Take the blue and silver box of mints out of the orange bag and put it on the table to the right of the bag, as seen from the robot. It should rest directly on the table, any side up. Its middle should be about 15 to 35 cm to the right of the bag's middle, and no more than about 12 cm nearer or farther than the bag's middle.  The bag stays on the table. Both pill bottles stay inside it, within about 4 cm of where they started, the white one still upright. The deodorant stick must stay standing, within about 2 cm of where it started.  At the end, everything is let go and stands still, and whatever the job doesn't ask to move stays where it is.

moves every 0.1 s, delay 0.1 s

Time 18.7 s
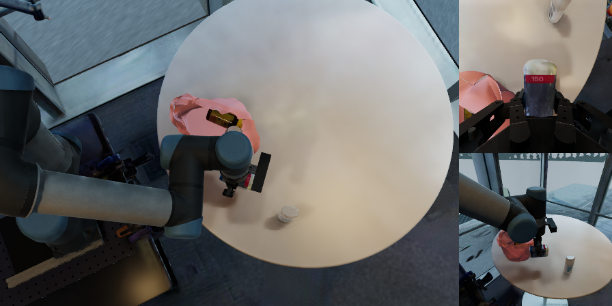C575 R506816313501600499473500404039

R500550457
R497532474
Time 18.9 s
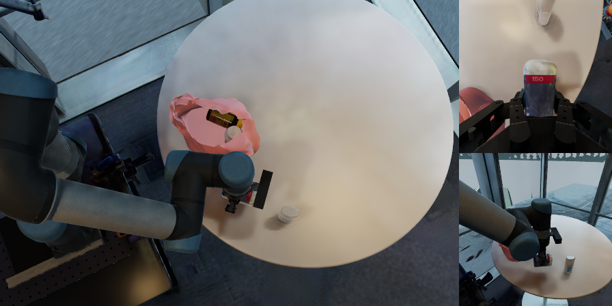C575 R507824306501600499473500404039

R497519487
R497511494
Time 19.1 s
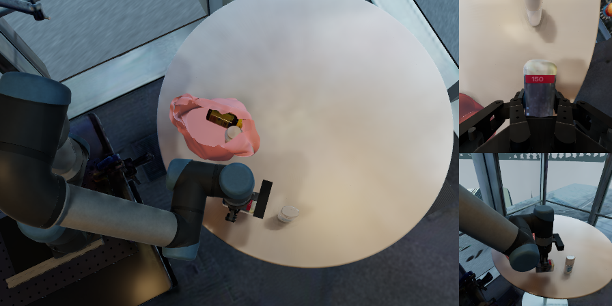C575 R507828302501600499473500404039

R497507498
R497505499
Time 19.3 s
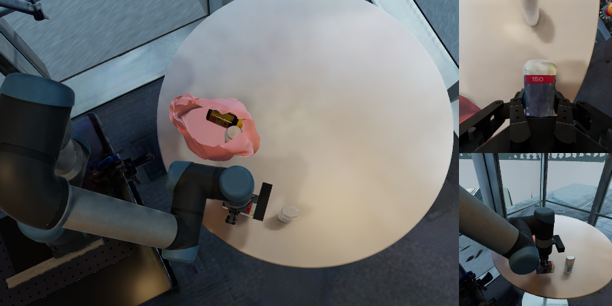C575 R507829301501600499473500404039

R497504500
R498503500
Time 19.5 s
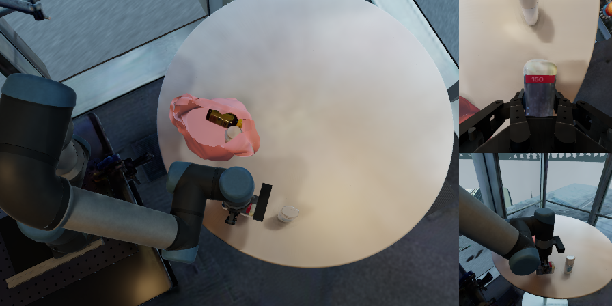C575 R507830300501600499473499404039

R498502501
hold
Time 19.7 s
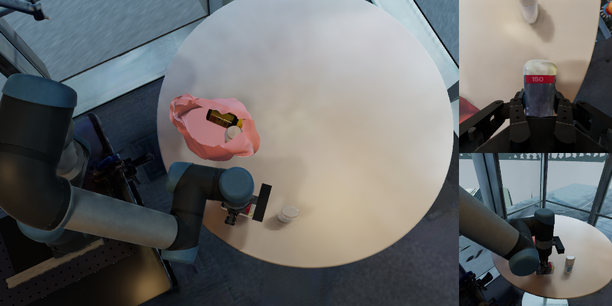C575 R506830300500600499473499404039

hold
hold
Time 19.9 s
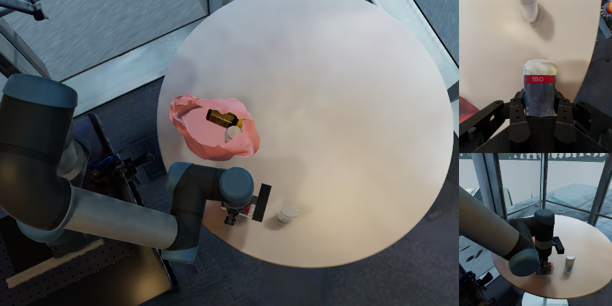C575 R506831301500600499473499404039

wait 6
R501502500
R501505500
R501508499
R500510500
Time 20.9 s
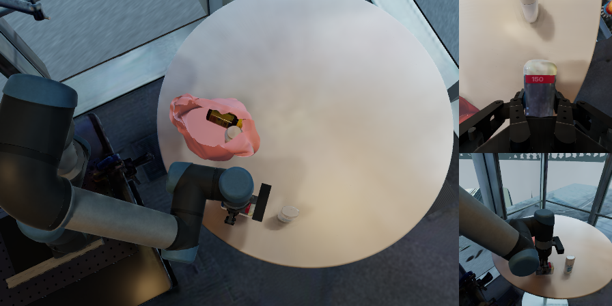C575 R506831301500600499473499404039

R500512500
R499512500
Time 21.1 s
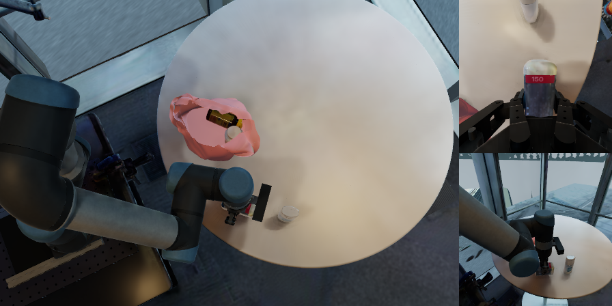C575 R507832301501600499473500404039

R499511500
R499510500
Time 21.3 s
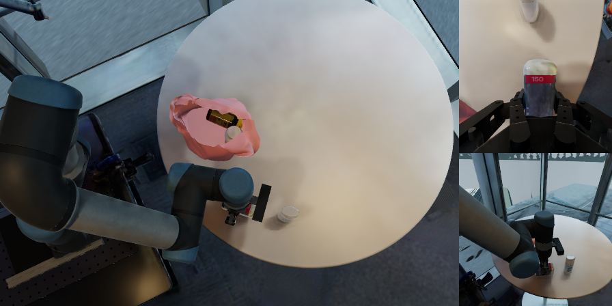C575 R507833301501600499473500404039

R499510500
R499509500
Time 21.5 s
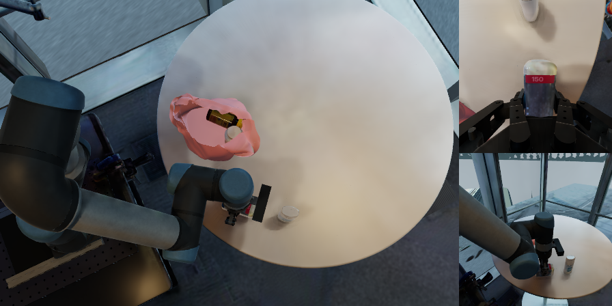C575 R507834301501600499473500404039

R499508500
R498508500
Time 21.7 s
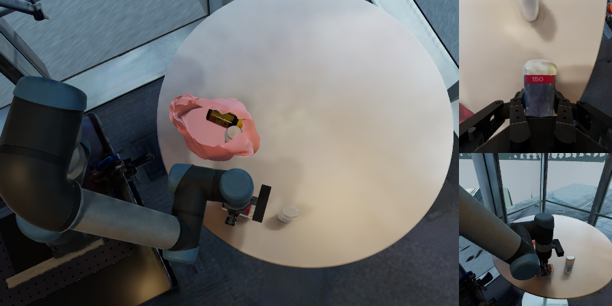C575 R507835301501600499473500404039

R498507500
R498507500
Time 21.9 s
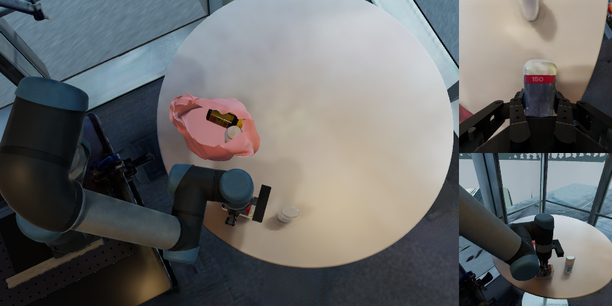C575 R507836301501600499473500404039

R499507500
R499507500
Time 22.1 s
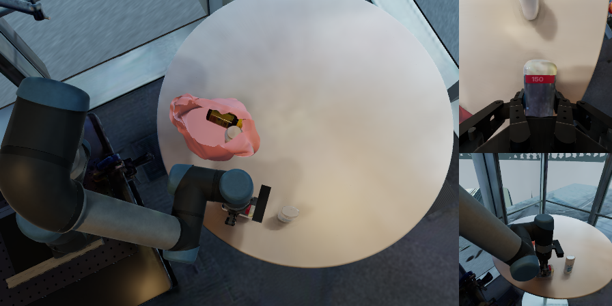C575 R507836301501600499473500404039

R499507500
R499506500
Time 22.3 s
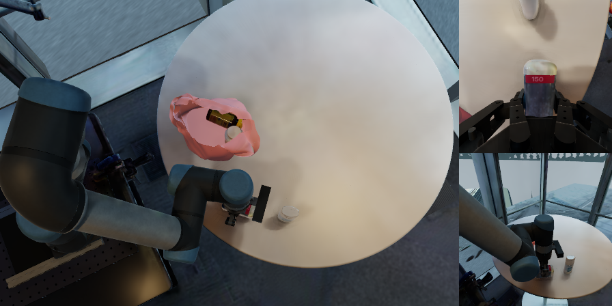C575 R507837301501600499473500404039

R498506500
R498506500
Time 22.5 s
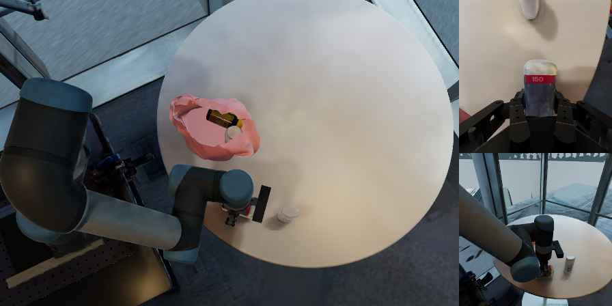C575 R507837301501600499473500404039

R498506500
R499506500
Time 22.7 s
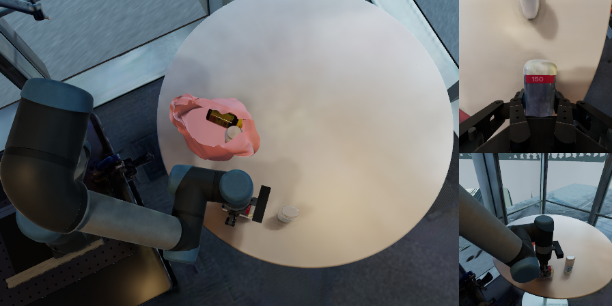C575 R507838301501600499473500404039

R499505500
R499504500
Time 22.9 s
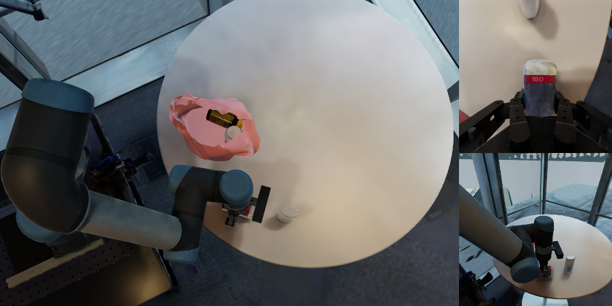C575 R507838301501600499473500404039

R499504500
R498503500
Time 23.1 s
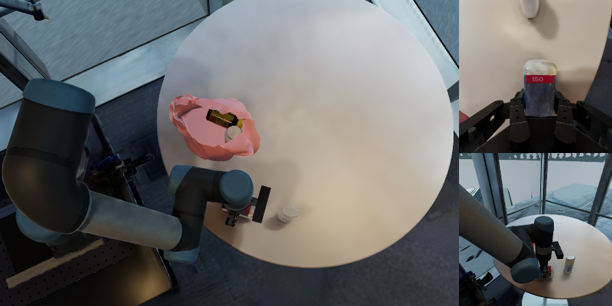C575 R507838301501600499473500404039

R499503500
R499502500
